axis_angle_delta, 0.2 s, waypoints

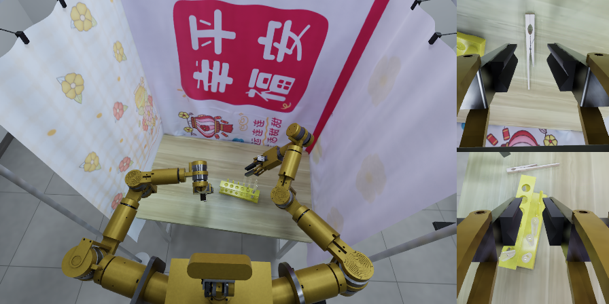R 520 -118 233, 1 59 -81, 100 -4 -1, 23. L 452 116 104, 33 5 -94, -14 99 0, 33. Camera -109 -7 1358, 55 0 -83, 3 -100 2

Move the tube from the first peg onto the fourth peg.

right position: 0.2 -1.4 2.2; rotation: -0.65 -0.53 -0.55 0.4; gripper: 2.4
left position: 0.0 0.0 0.0; gripper: 3.5
